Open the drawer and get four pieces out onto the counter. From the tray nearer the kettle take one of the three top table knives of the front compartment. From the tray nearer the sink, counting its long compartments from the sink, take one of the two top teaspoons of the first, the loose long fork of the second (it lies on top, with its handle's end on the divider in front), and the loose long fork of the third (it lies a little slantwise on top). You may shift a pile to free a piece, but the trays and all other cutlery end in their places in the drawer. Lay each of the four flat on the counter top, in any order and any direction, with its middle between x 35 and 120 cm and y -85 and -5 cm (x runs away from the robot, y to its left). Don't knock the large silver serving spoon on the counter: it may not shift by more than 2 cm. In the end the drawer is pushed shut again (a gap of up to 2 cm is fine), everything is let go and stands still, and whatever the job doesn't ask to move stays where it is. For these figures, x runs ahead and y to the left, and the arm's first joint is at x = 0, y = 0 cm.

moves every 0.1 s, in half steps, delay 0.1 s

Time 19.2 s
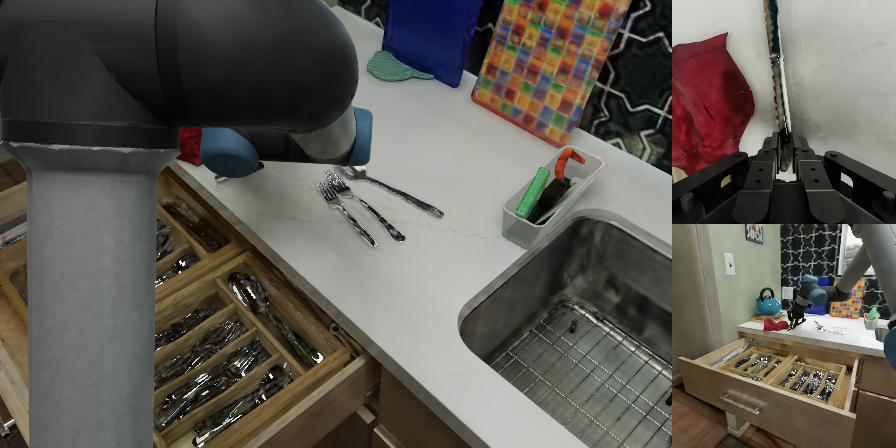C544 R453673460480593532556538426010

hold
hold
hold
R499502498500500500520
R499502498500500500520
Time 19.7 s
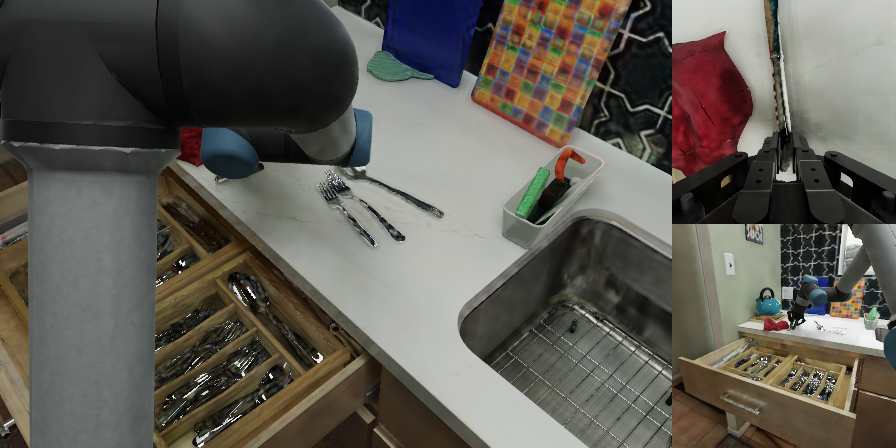C544 R453673460480593532556537426010

R500500500500500500520
R500500500500500500514
hold
hold
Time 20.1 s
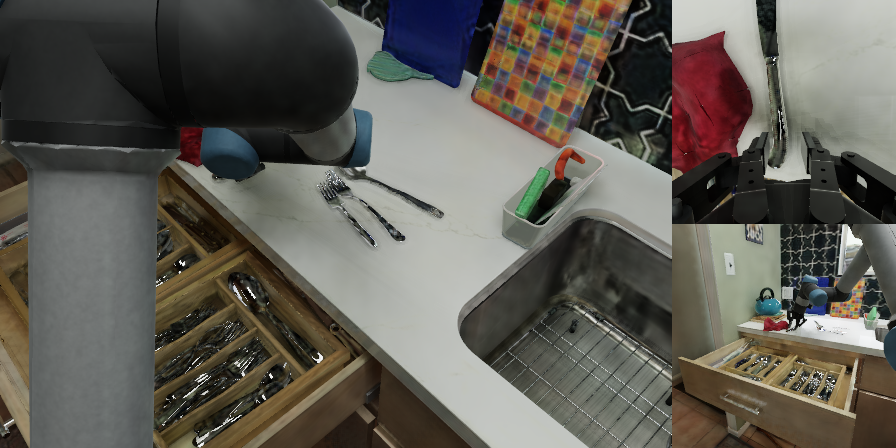C544 R453673460480593532556537426030

hold
R505474490
R511450479
R506442440495496499500
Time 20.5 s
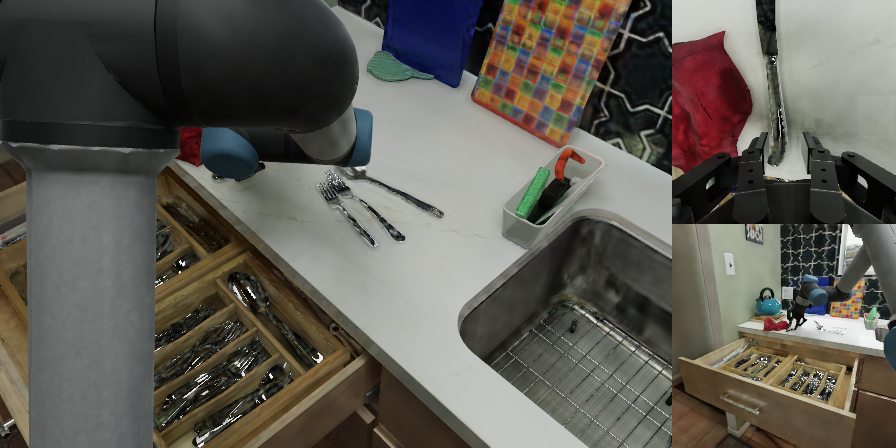C544 R453670458480593532556537426030

R499452409491494496500
R490476380485492495500
R485494371482492494500
R480512364481490493500
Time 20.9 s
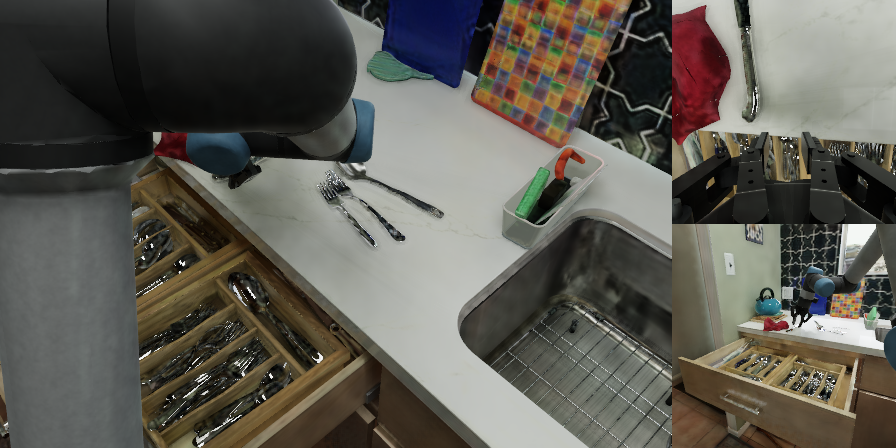C544 R452665439481596523560529426030

R479518365481488493500
R481528369482490494500
R482534370482490494500
R486546373485492495500
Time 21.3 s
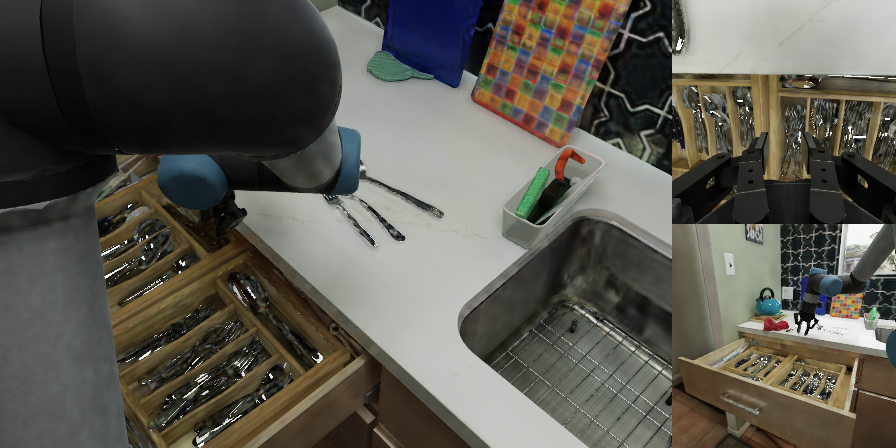C544 R449671414484598510565518427030

R485552376487490494500
R487558379487492494500
R486558382485492495500
R487562383485492495500
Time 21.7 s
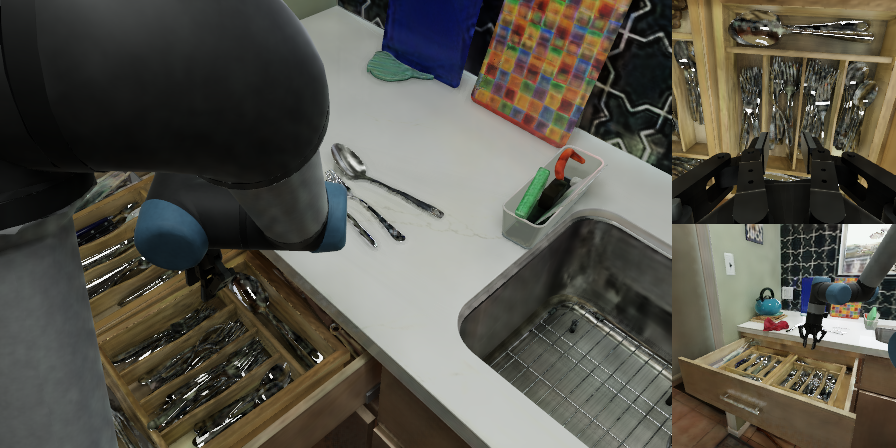C544 R446682391487599499570508429030

R487566386485490495500
R489574413490492495500
R489580439493496497500
R491570470
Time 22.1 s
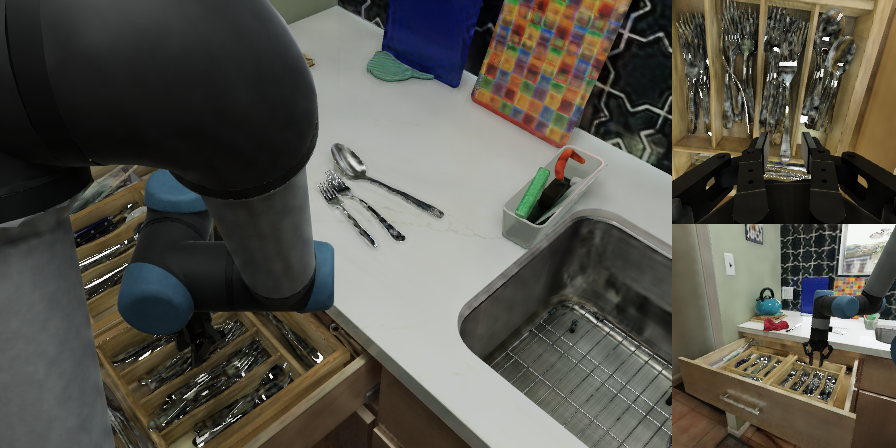C544 R444695374490599491573501432030

R494554483
R497528495
R498510497
hold
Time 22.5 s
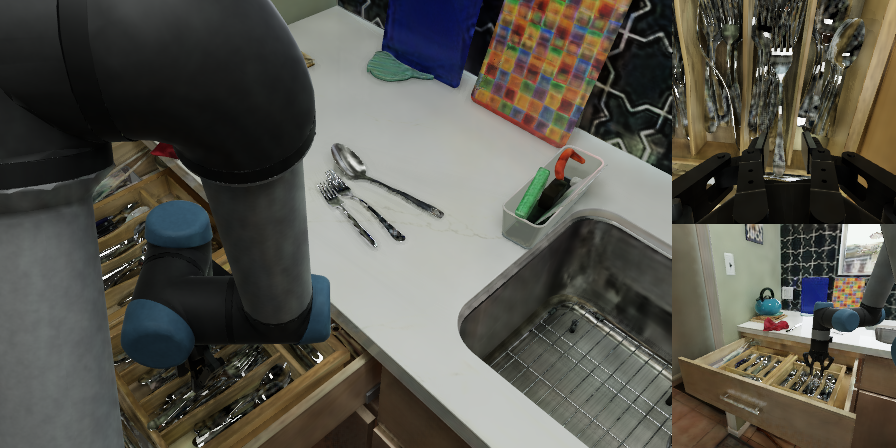C544 R443702372490599491573501432030

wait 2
R497514502500504500492
R493530504500506500492
R490542504500506500492
R492544502
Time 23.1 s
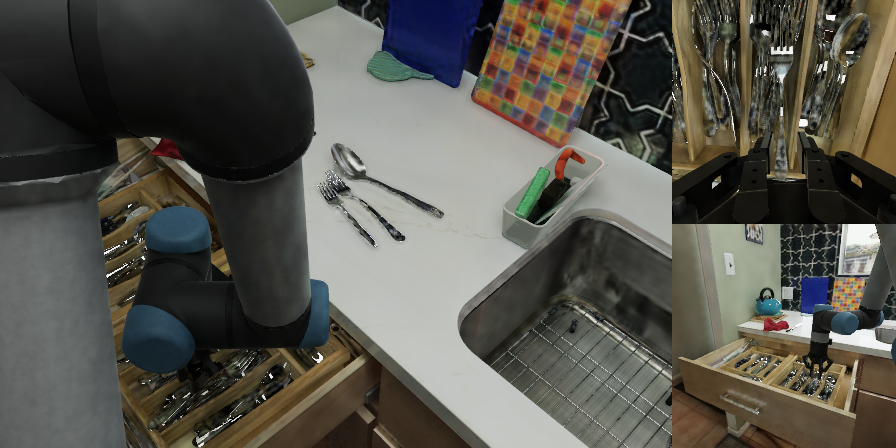C544 R442706372490599491571501430022

R494540501
R496534500
R497524499
R497518499
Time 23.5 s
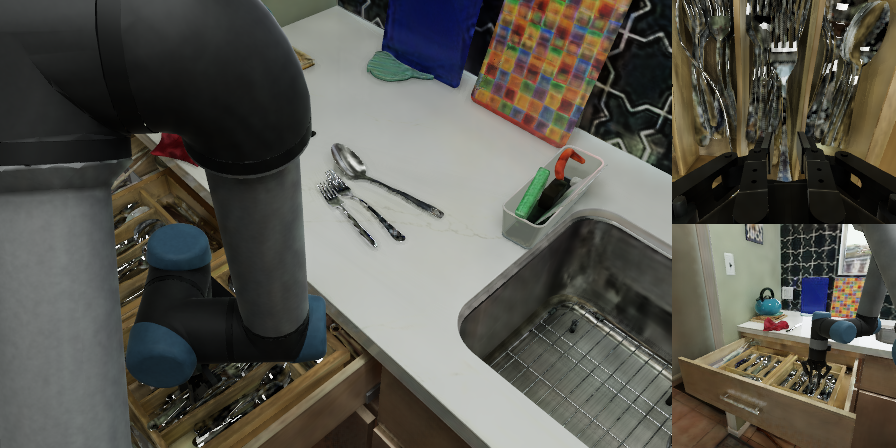C544 R441713372490599491571501429022

R498510501
R498508501
R499504503
R499504503
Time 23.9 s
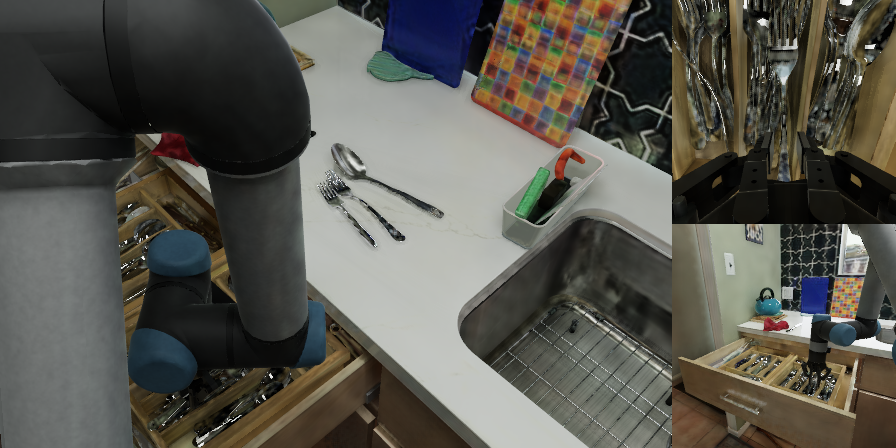C544 R441715372490599491571501429022

hold
hold
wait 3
R500500500500500500478
R500500500500500500478
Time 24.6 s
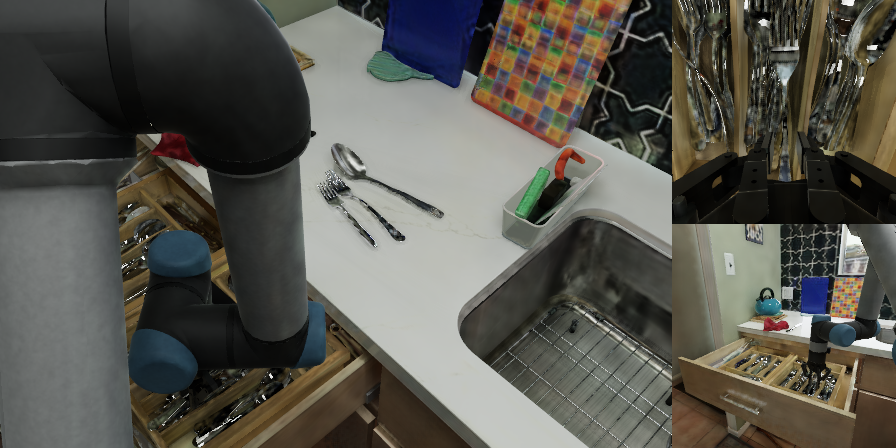C544 R441715372490599491571501429021

R500500500500500500479
R500500500500500500492
R500500500500500500493
R500498500500500500493
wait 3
R499496498
R499492498
R500484500
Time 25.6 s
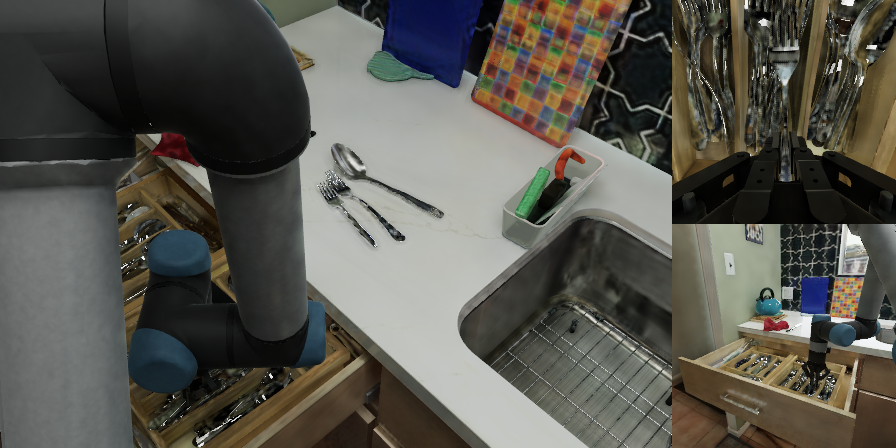C544 R441714372490599491571501429007

R500480500
R501468502
R503460501
R503448501
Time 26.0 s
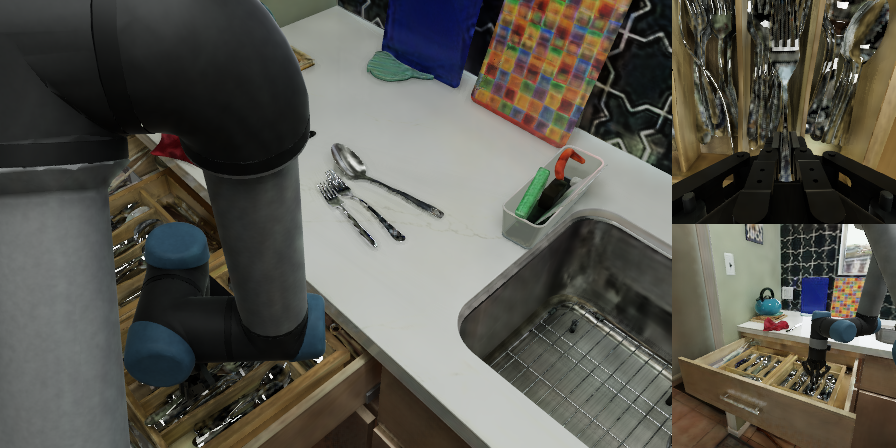C544 R441709372490599491571501429007

R503444501
R503452501
R504466502
R503484501
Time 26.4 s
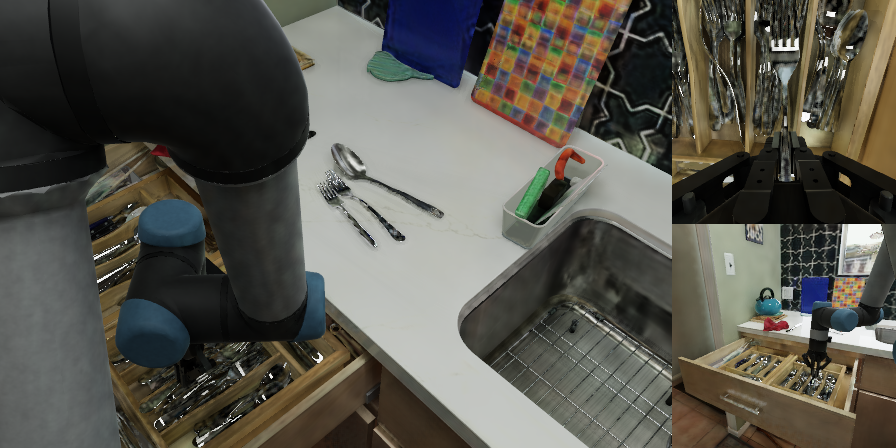C544 R441700372490599491571501429007

R501492502
hold
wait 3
R507472503502500499493
R512444504502502496493
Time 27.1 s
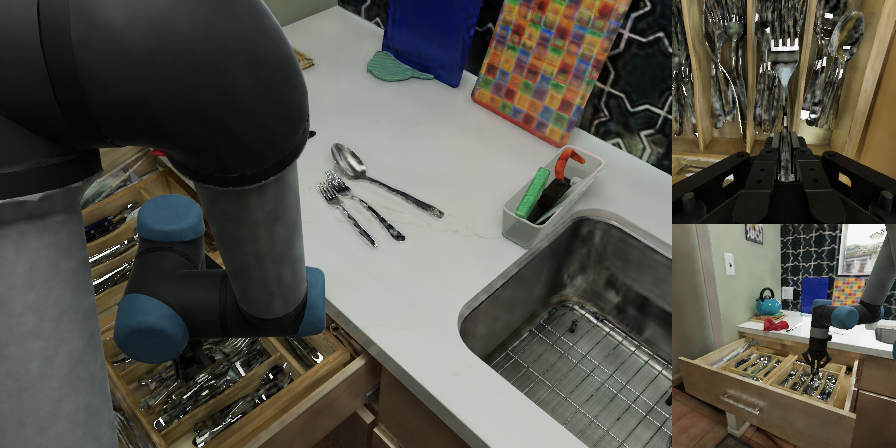C544 R441699372490599491571501429007

R519404507504502495493
R521386508504504495493
R532370513506504494493
R538370516506504491493
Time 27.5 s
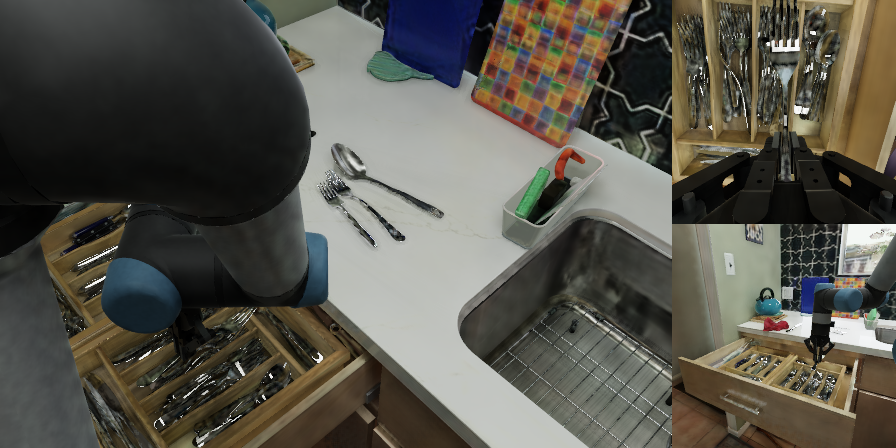C544 R445679374493600494569501428007

R571394527505504492493
R596420535504504495493
R623462544
R629486546503502498493
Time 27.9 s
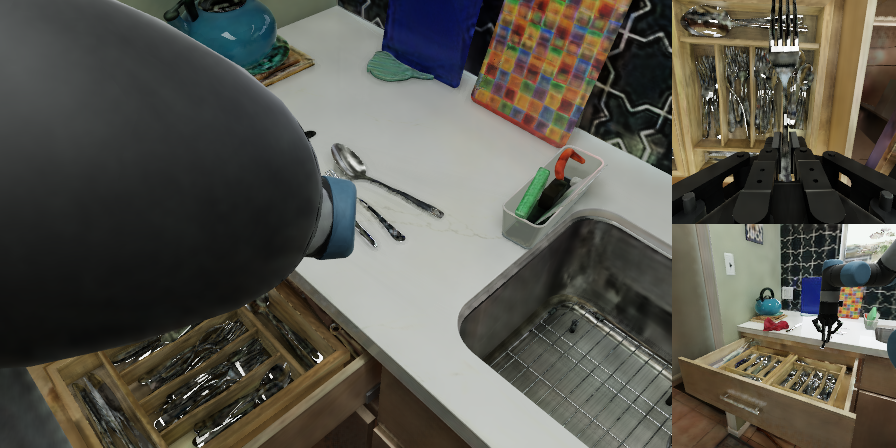C544 R461663379496600497568500427007

R634504547
R634506547502502496493
R634508547
R634508547
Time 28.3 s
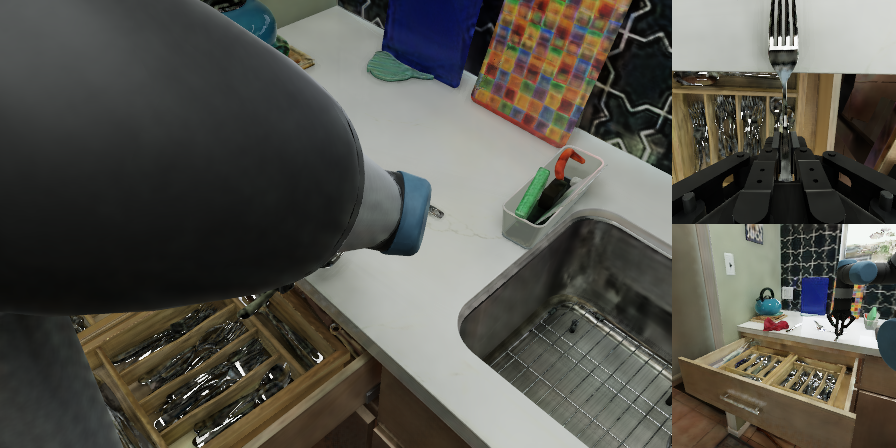C544 R485664388498600498567500426007

R634508547502502499493
R631508546502502496493
R617514541
R604518535
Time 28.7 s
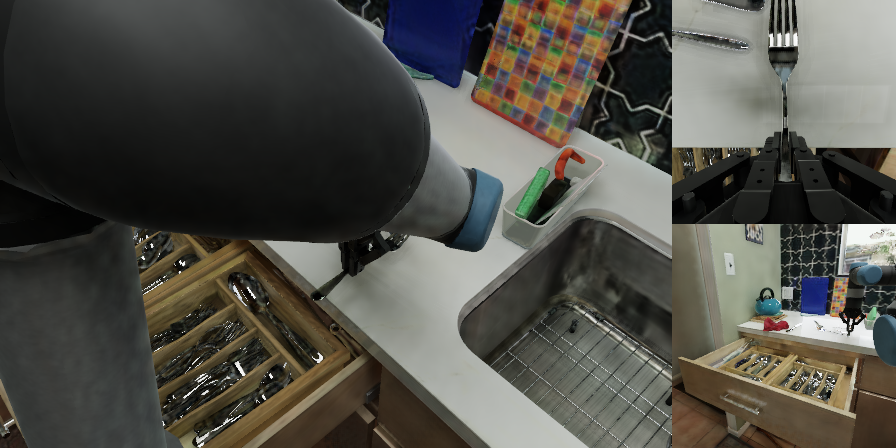C544 R509665396499600499566500425007

R571532524
R550544516
R523552507
R514550503
